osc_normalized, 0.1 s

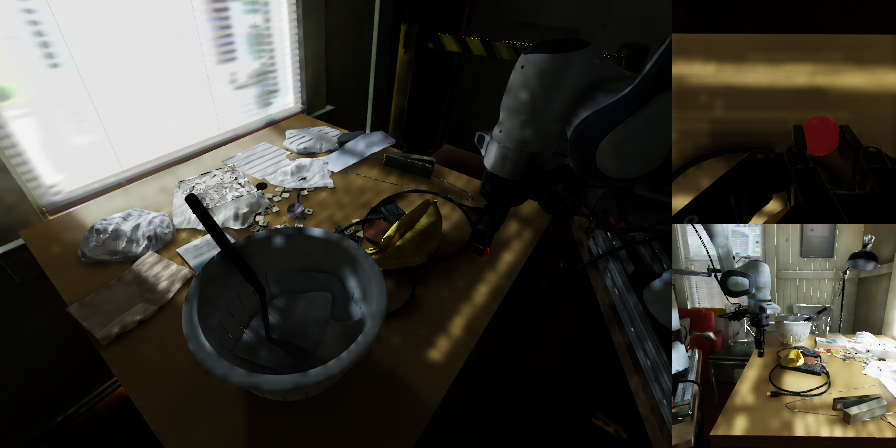R 329 -52 72, 0 0 -100, 43 90 0, 30. Camera 474 476 520, 20 -74 -65, -96 -26 0

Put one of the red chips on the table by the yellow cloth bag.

[-0.008, -0.003, -0.040, 0.000, 0.000, 0.000, 1.00]
